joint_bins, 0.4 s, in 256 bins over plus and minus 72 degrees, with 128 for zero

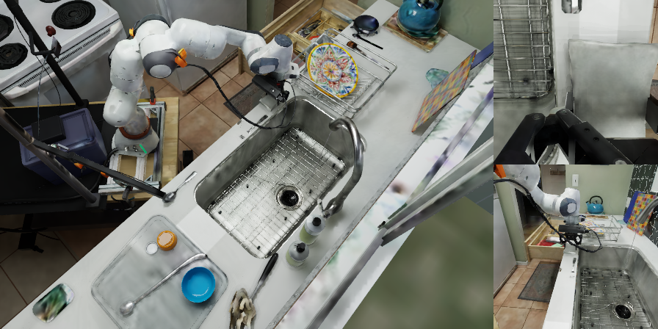R joints -11 21 21 -104 -8 123 -30, 625 85 16, -3 0 -100, -68 73 2, 68. Camera 434 -866 1230, 3 45 -89, 100 -7 0

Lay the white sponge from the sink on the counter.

128 128 128 128 128 128 128 254
